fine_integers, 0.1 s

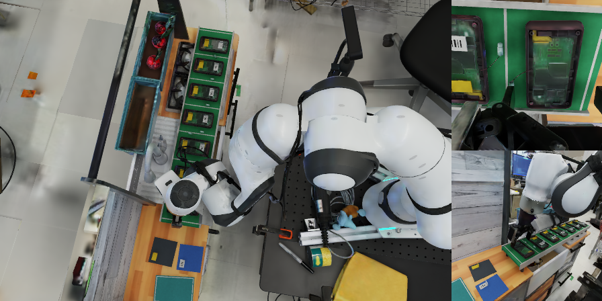R 629 116 101, 16 1 -99, -9 100 0, 87. Camera 455 201 1291, 5 -24 -97, -98 -19 0
62948,11622,10052,-1341,29728,43,8666

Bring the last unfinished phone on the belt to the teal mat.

62875,11702,9972,-1367,29713,102,8662
